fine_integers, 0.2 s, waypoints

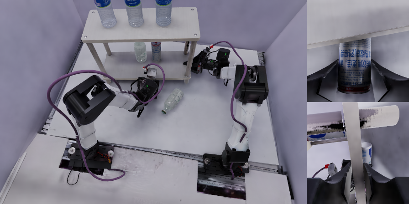R 487 -117 83, 34 92 -19, -8 -18 -98, 20. L 358 71 19, 85 -10 -52, -11 -99 1, 49. Camera -138 25 828, 46 2 -89, 8 -100 2
48693,-11718,8285,-17409,3209,-2466,1953,35752,7060,1904,26784,-1470,15102,4903

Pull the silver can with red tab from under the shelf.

48720,-11715,8303,-17414,3193,-2486,0,32262,8720,1520,27875,943,15414,2327
